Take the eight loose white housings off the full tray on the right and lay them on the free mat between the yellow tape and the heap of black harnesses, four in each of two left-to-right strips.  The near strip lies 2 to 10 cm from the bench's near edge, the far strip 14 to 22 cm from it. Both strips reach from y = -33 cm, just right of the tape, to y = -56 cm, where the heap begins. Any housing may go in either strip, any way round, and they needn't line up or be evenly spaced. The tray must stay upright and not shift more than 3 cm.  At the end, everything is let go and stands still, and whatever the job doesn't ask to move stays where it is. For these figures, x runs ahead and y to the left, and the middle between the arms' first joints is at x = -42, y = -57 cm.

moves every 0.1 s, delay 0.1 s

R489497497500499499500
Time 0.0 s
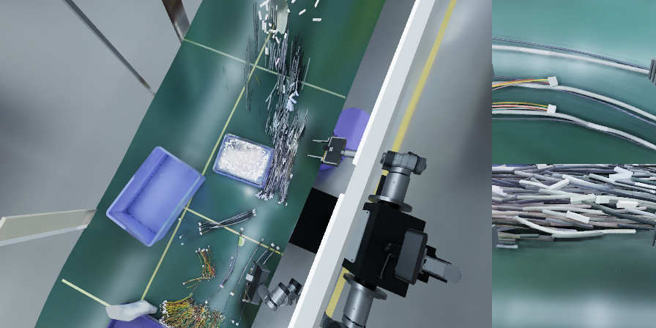C582 R597810317427563527536502593092e715789286 L505809141474596509536501593092e555792114

R478493496499499498500
R459486492498498496500
R444483489498496494500
R436480488498495493500
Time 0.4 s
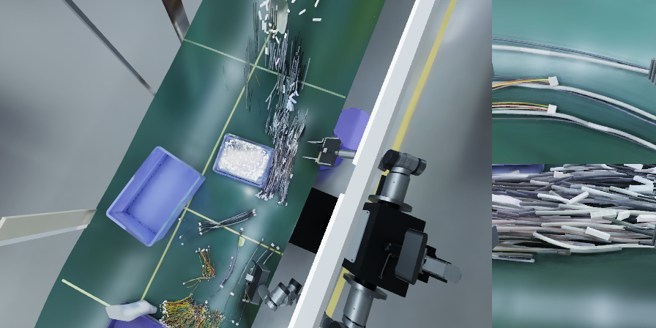C582 R585807314431568523534502594092e691799291 L505809141474596509536501593092e555792114

R435481487497495491500
R434481487498495491500
R436486486498495490500
R435487485498495491500
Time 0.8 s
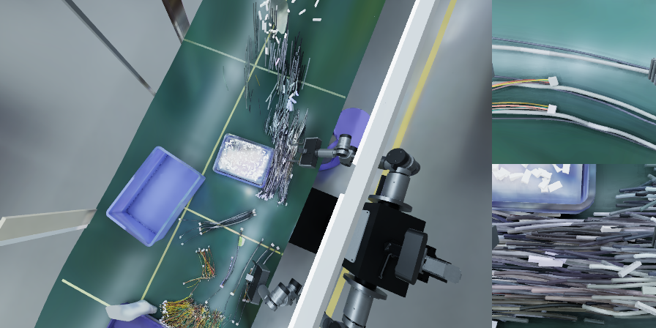C582 R559801307440579515527502596092e643799296 L505809141474596509536501593092e555792114

R434489486499495491500
R435491487500496493500
R435492487499497495500
R439497486499499497500
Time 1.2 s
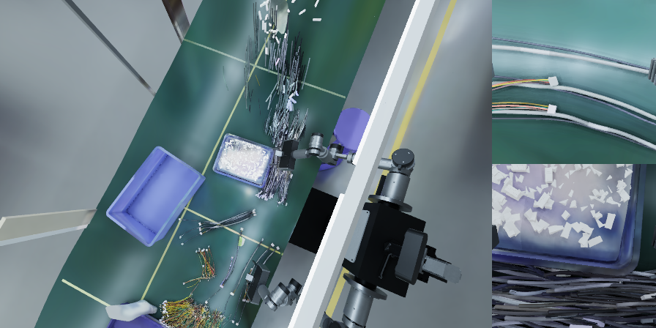C582 R532798301450586509520501598092e616784295 L505809141474596509536501593092e555792114

R438496487
R455498491
R469498494
R484499499
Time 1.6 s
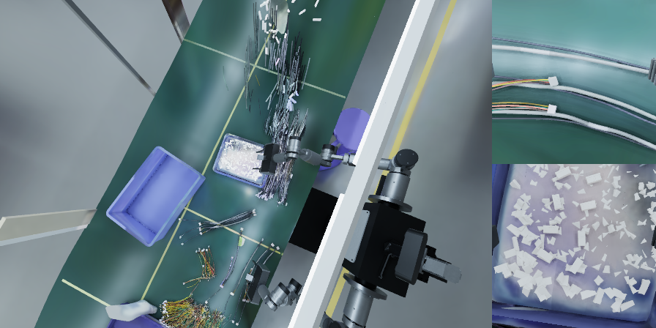C582 R510798295452587508519502598092e604772291 L505809141474596509536501593092e555792114

R495498501
R499499502
R498499502
R499500502
R499500502
hold
R492507501501497501500
R485514502501495502500
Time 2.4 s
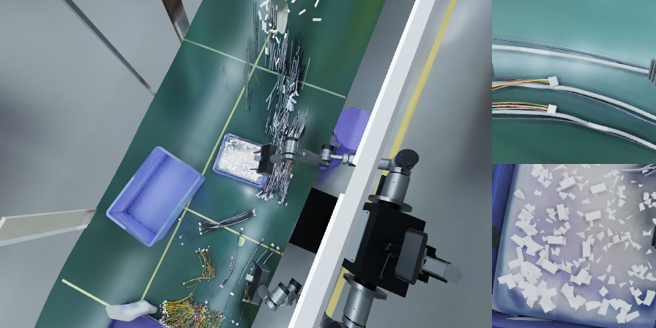C582 R507798294451587508518501598092e602770291 L505809141474596509536501593092e555792114

R471523503500491504480
R459531504500487505480
R458534504500486506466
R459536504500485507474
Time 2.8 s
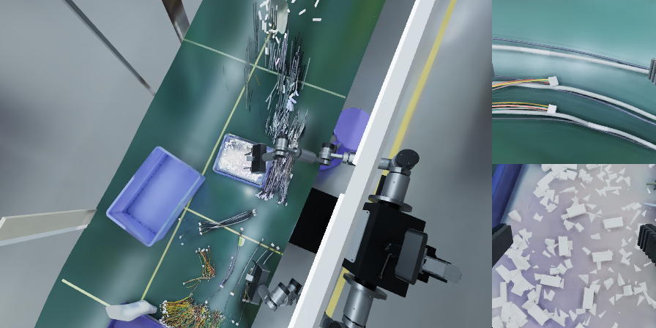C582 R493809295445584501502501600070e602769293 L505809141474596509536501593092e555792114

R475531503500487506470
R490524502499489505481
R497516501499492503490
R499509501500496502500
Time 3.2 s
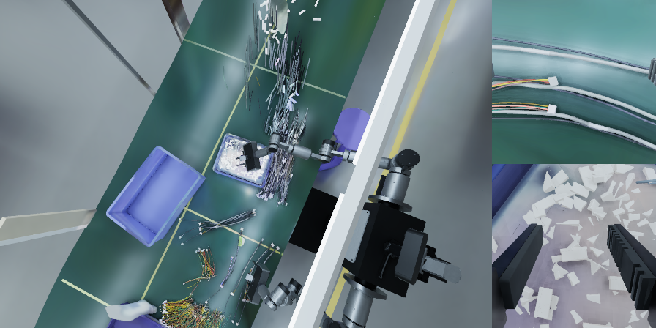C582 R484821296439579489483500599038e601766296 L505809141474596509536501593092e555792114

R500508501
R500508500
R501505500
hold
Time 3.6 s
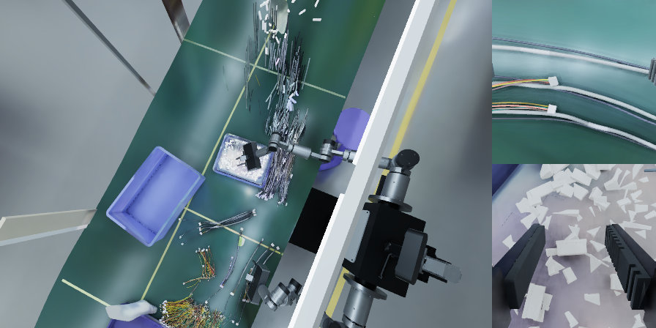C582 R484824296438578487480500598036e602767297 L505809141474596509536501593092e555792114

Re498498496
Re498497496
hold
hold
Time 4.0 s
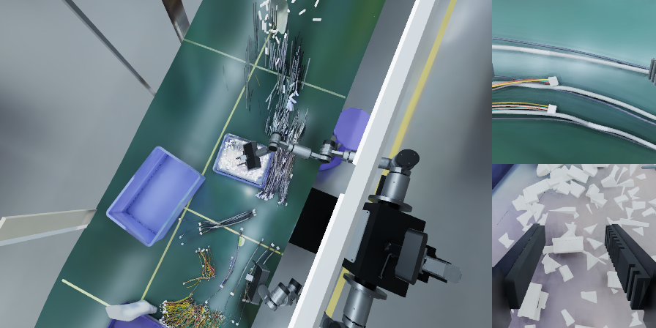C582 R484824297438578487481500598036e602767296 L505809141474596509536501593092e555792114

hold
hold
hold
hold
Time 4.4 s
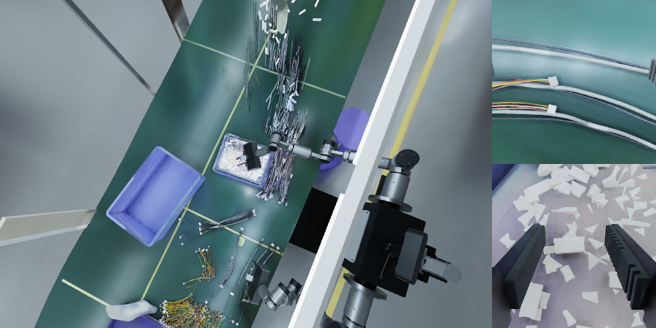C582 R484824297438578487481501598036e602768296 L505809141474596509536501593092e555792114

hold
R500503497
R500505495
R500505497
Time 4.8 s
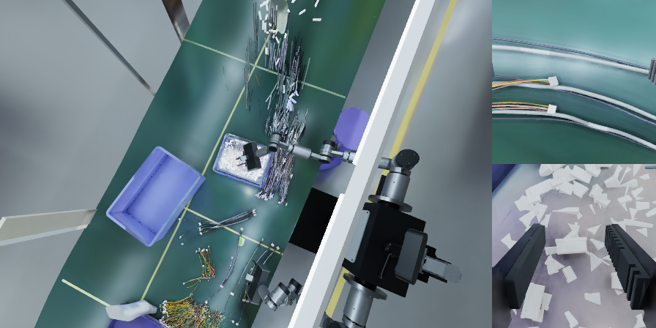C582 R484824296438578487480500598036e602768296 L505809141474596509536501593092e555792114

R500504499
hold
hold
hold
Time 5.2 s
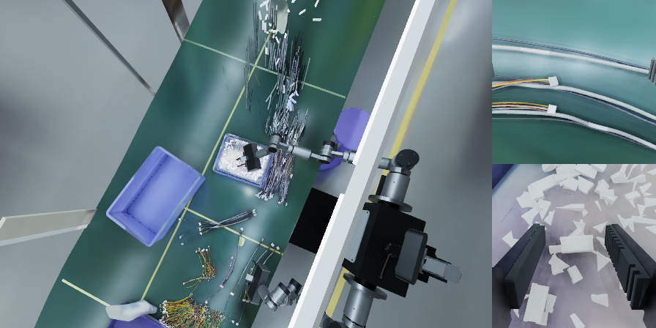C582 R484826296438578487481500598036e602768295 L505809141474596509536501593092e555792114

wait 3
R500501500
R500503501
R500502500
hold
R500500500500500500464
R500500501500500500464
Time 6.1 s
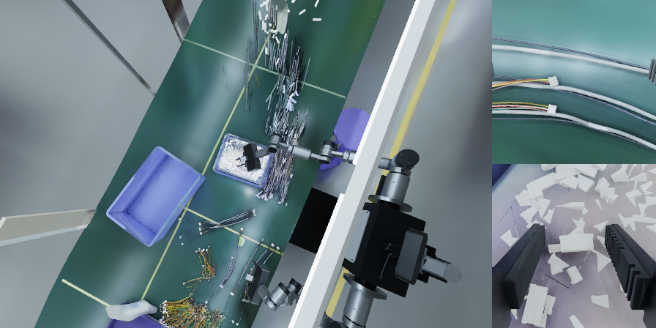C582 R484826296438577487481500598031e602768295 L505809141474596509536501593092e555792114

R500500500500500500474
R500500500500500500481
R500500500500500500481
R500500500500500500482
R500497500
R500493500
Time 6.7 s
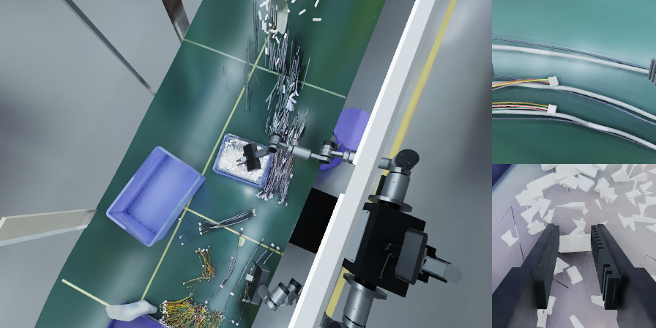C582 R484826296438578487480500598019e602768295 L505809141474596509536501593092e555792114

R500487500
R500484500
R500490500
R499497500
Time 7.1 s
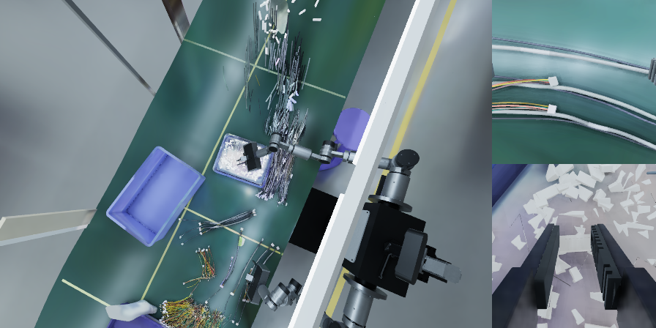C582 R484822296438578487480501598019e602768295 L505809141474596509536501593092e555792114

hold
hold
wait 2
R503497489
R506495479
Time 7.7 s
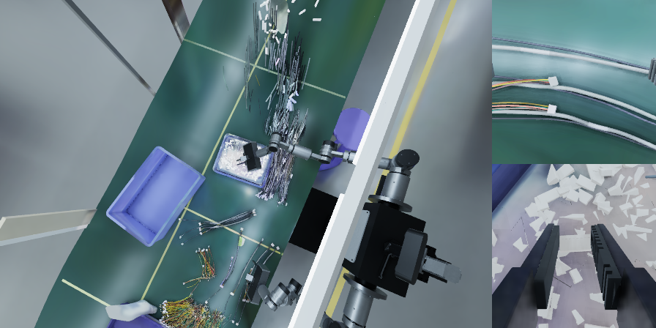C582 R484821295438578487481500598019e602768294 L505809141474596509536501593092e555792114

R512495460500498500490
R517495446
R520496438500498499490
R521498438500497499490
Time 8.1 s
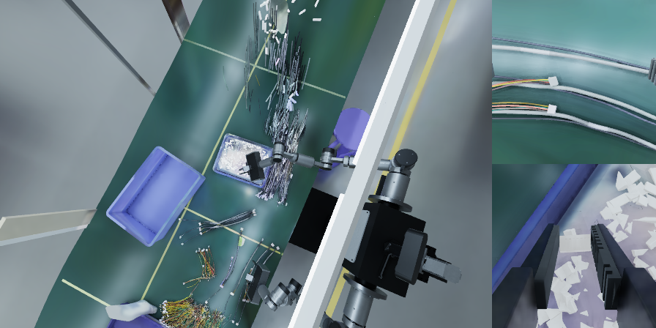C582 R489818277438578487479500598019e606775285 L505809141474596509536501593092e555792114

R522499436500497500490
R523501437500497500490
R524502437500497500490
R525502438500497500490
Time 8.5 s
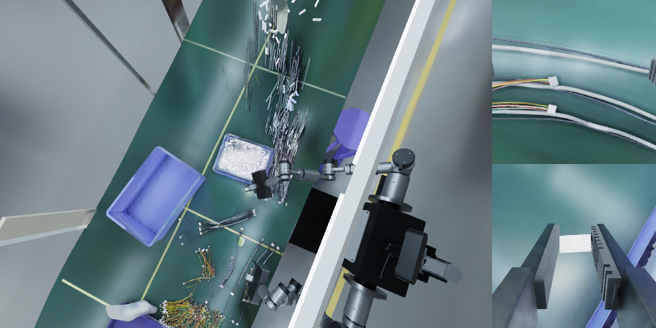C582 R499817251439578484475500597019e612781271 L505809141474596509536501593092e555792114

R526504439
R526505440499497500490
R528507439500497500490
R529509440500498500490
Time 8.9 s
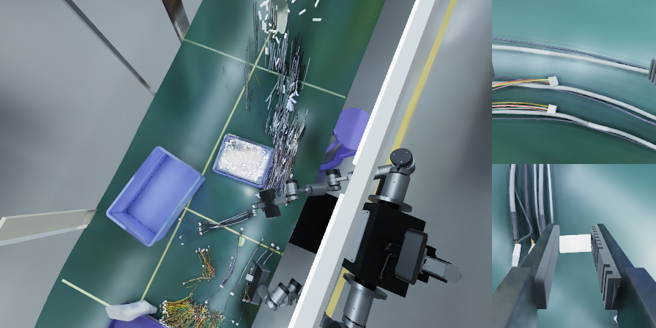C582 R510819225440578482472501596019e620784257 L505809141474596509536501593092e555792114

R529512442
R529516444500498499490
R525521453
R521526463
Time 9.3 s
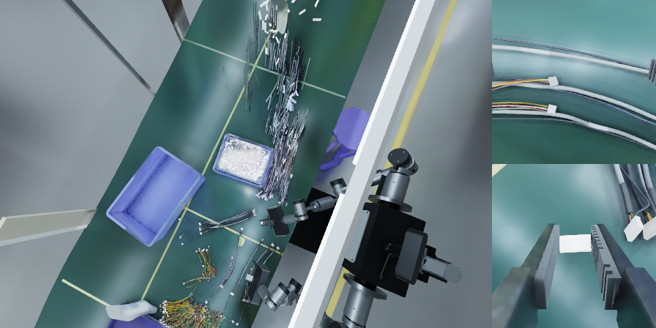C582 R522825201441578480470501595019e629785246 L505809141474596509536501593092e555792114

R512522480e506505502
R504515493e498505510
R499510500
R500509500
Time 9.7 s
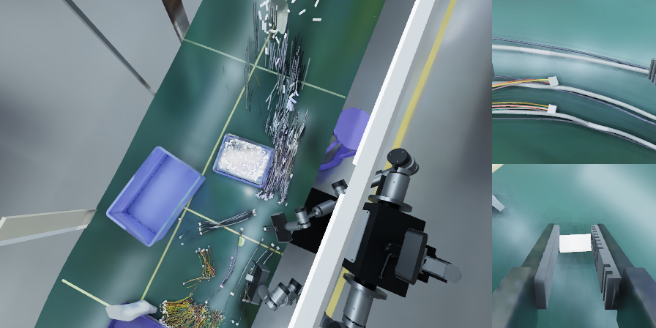C582 R527833193441578480469501595019e632786245 L505809141474596509536501593092e555792114

R500504500500500500514
R500501500500500500511
R500500500500500500506
hold
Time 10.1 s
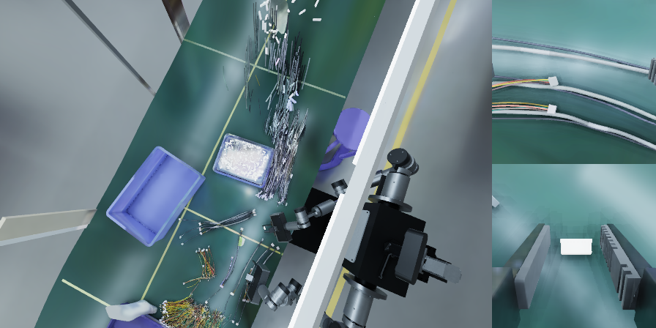C582 R527834193441578480469501595030e632786245 L505809141474596509536501593092e555792114

hold
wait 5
R499488502
R499476504
R493465520500502500500
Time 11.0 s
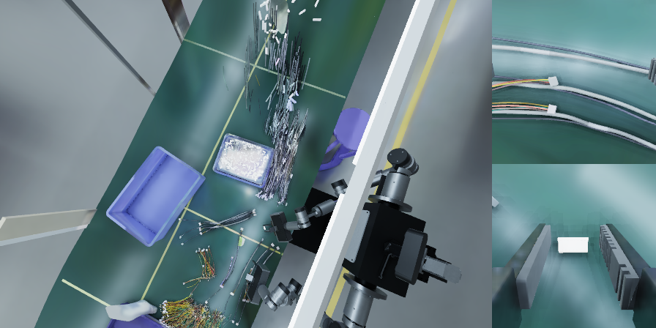C582 R527832194441579481470501595029e631786246 L505809141474596509536501593092e555792114

R487460536
R482469551500503500500e478499528
R479480560500504499500e477500535
R478489565501505499500
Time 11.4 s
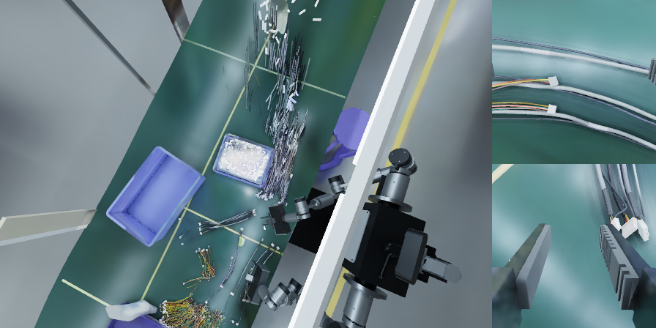C582 R522818207441578482472501596029e626785251 L505809141474596509536501593092e555792114

R478492565501505499500
R478496566500505498500
R477497565500505499500
R478499565501505499500
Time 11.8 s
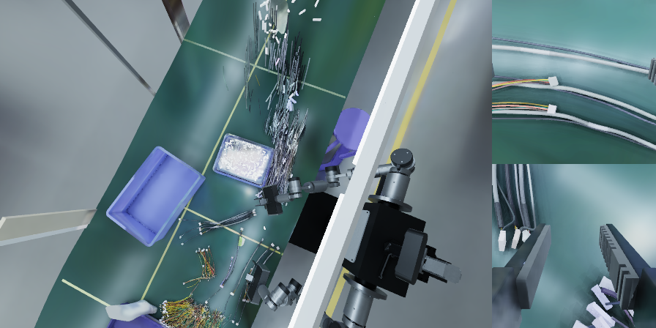C582 R511815238441580487480501598029e617784266 L505809141474596509536501593092e555792114

R478501565500505499500
R478501565500505499505
R478502566500505499505
R478504564500504499500
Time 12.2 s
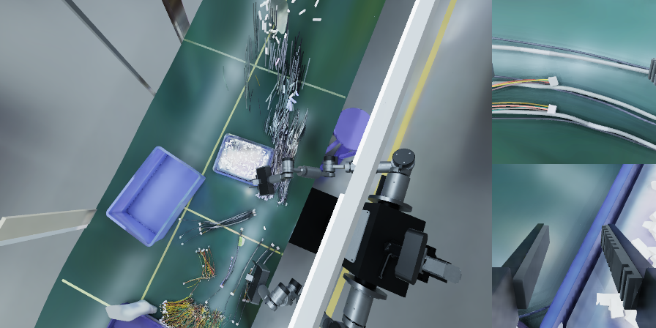C582 R502816265442581491487501599032e611781279 L505809141474596509536501593092e555792114

R478503564501503499500
R479506563500503499500
R478506564
R484509549
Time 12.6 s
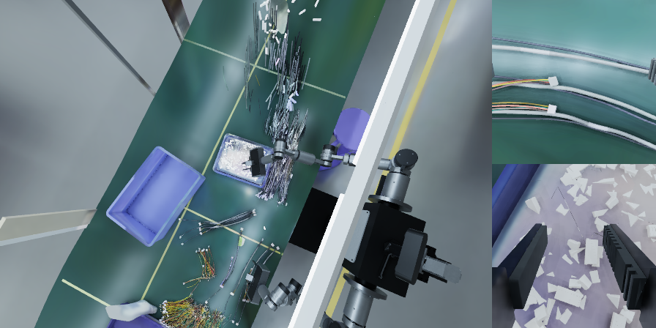C582 R492819292443582494491501600034e605773292 L505809141474596509536501593092e555792114

R488508537500501500500
R494508518
R498507505
R499508500
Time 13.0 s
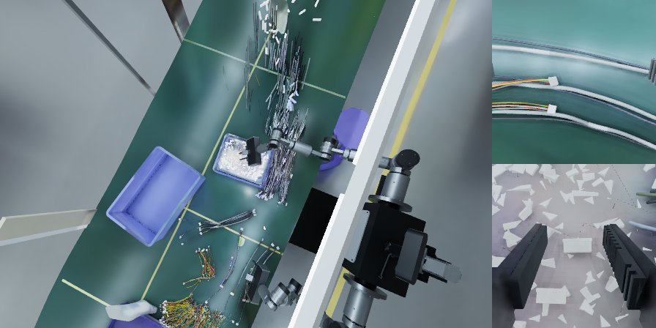C582 R488822305443582495492501600034e602766299 L505809141474596509536501593092e555792114

R500508500
R500504500e500501494
Re499500494
hold
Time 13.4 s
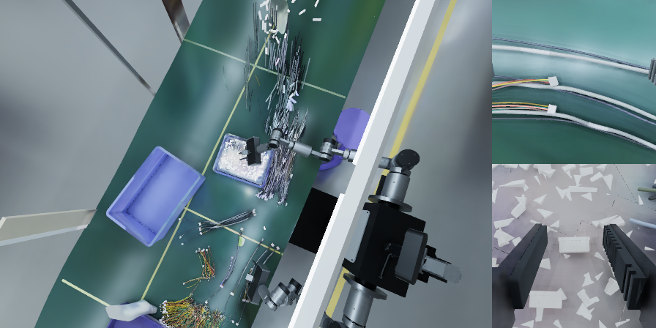C582 R488824306443582495492501600034e602766298 L505809141474596509536501593092e555792114

hold
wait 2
R501503500
R501506500
R501505500
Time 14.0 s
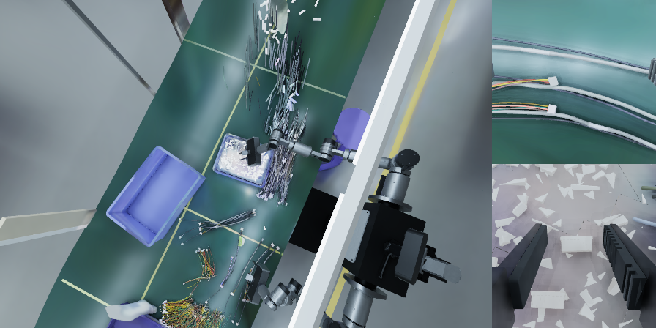C582 R488825305443582494492501600034e602767298 L505809141474596509536501593092e555792114

R500503500
R500502500
hold
R500500500500500500466
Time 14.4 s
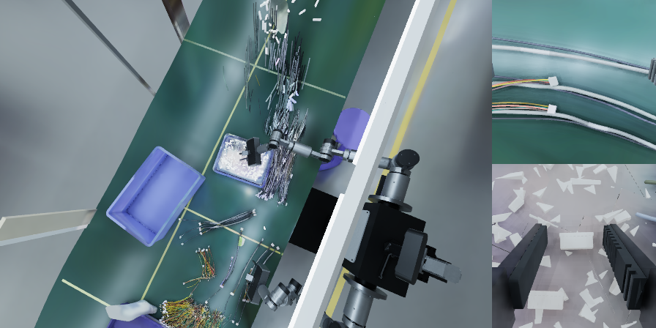C582 R488826306443582495492501600034e602767298 L505809141474596509536501593092e555792114

R500500500500500500466
R500500500500500500476
R500500500500500500482
R500500500500500500482
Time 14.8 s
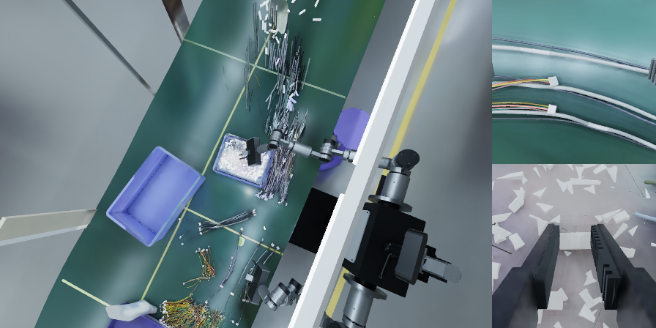C582 R488826306443582495492501600019e602767298 L505809141474596509536501593092e555792114

R500500500500500500482
R500497500
R500493500
R500488500
R500484500
R500490500
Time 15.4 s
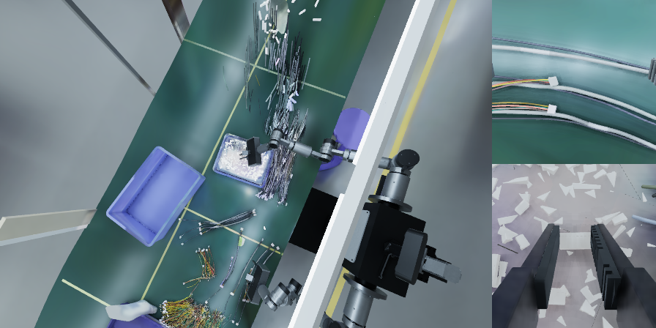C582 R488824305443582494492501600019e602767298 L505809141474596509536501593092e555792114

R500497501
hold
hold
R500497488
R501495476
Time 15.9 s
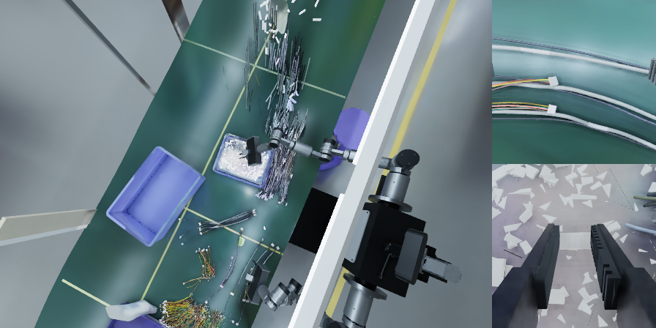C582 R488821305443582495492501600019e602767297 L505809141474596509536501593092e555792114

R503493456500498500490
R506495443500497500490
R508495437500496500490
R512497433500495500490
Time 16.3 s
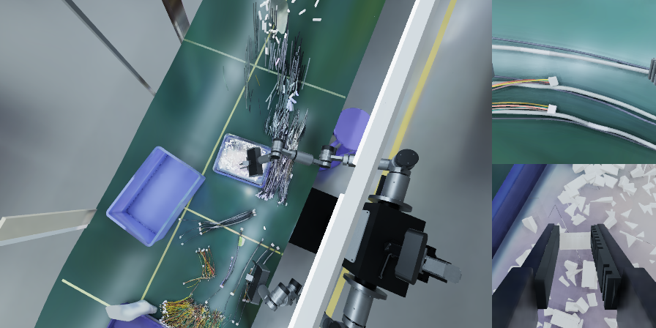C582 R490818286443582493489501599019e603771287 L505809141474596509536501593092e555792114

R515499434500495500490
R517500434500495500490
R521501435500494500490
R524502436500494500490
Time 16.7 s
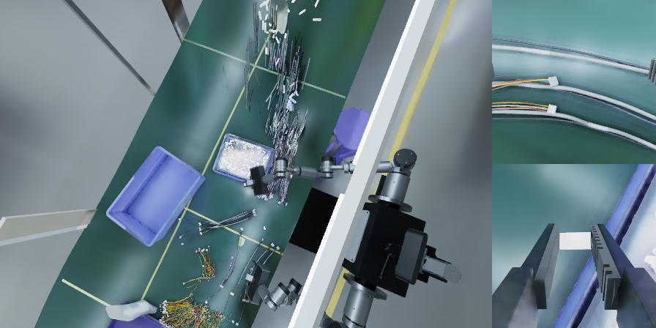C582 R497817258443582489482501598019e607776274 L505809141474596509536501593092e555792114

R528505438500495499490e519511463
R530505439500495499490e521511463
R534507440500495500490
R535509444500496500490
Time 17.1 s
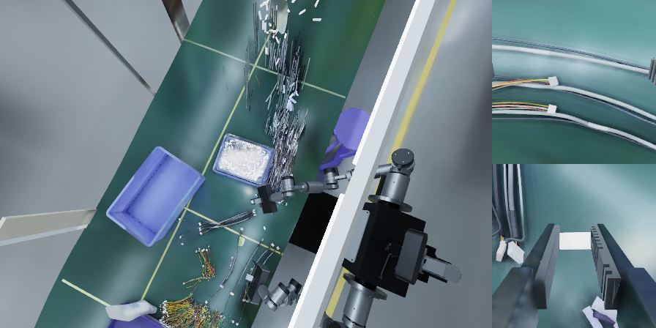C582 R509819232445582485474501597019e616780259 L505809141474596509536501593092e555792114

R538513445500496500490
R540516447500497500490
R536524456e527513487
R529527464499499500490e522512494
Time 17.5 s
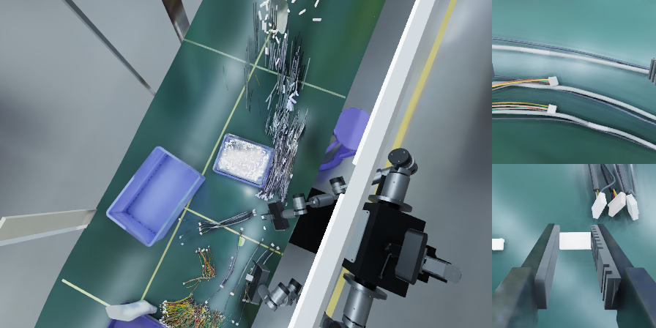C582 R525825209446582483470500595019e628785248 L505809141474596509536501593092e555792114

R515521482
R505516495
R501512500
R501509500
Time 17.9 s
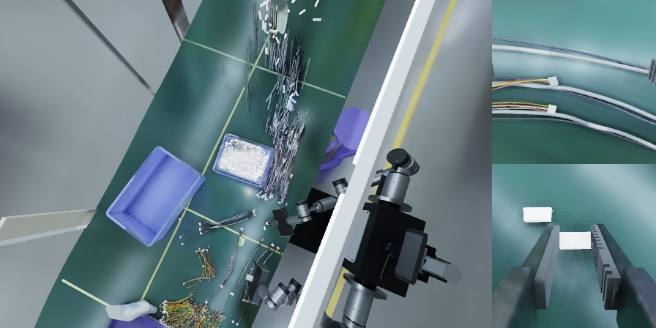C582 R531833202445582481469501595019e634788247 L505809141474596509536501593092e555792114

R500505500500500500514e497501506
R500501500500500500510e496501506
R499500501501500500506
hold
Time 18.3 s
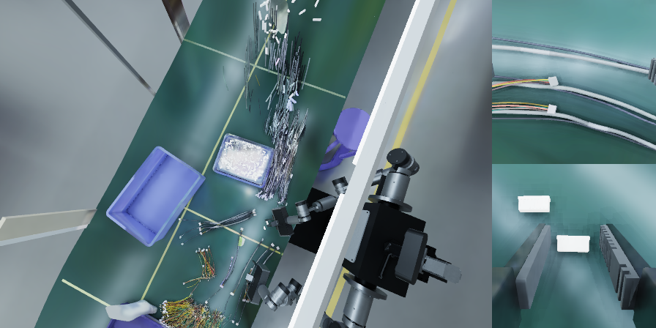C582 R531835202446582482469501595029e634789249 L505809141474596509536501593092e555792114

hold
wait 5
R500488501
R499478503500501499500
R493465516500502499500
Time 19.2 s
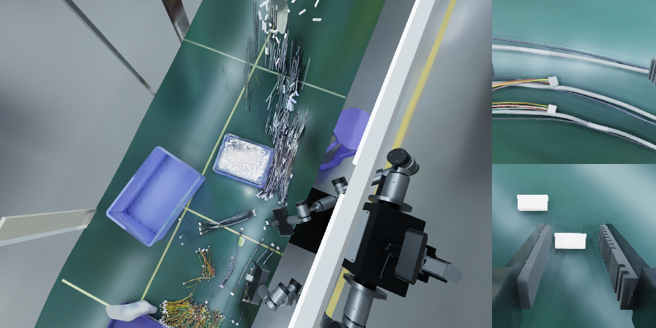C582 R531833203446583482470501595029e632788249 L505809141474596509536501593092e555792114

R487456530500503499500
R481466544500505498500
R478479554501505497500e471492529
R475487560501506498500e472492534
